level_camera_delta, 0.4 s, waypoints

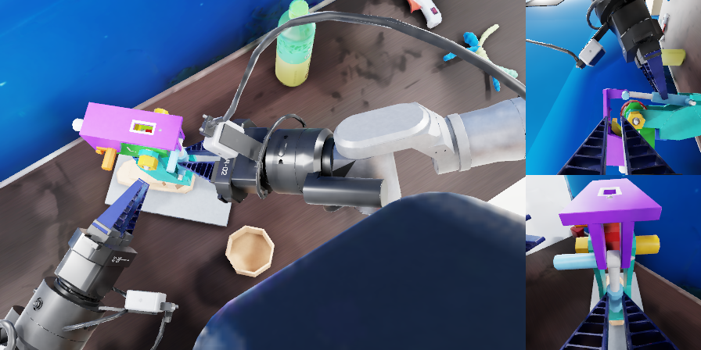R -117 723 248, -91 39 17, 19 1 98, 18. L -161 647 179, 54 -12 83, 8 99 9, 19. Camera 878, 0 96 29, 100 0 0

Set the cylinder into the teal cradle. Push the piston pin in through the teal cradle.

R501502500501501500515 L500500500500500500501
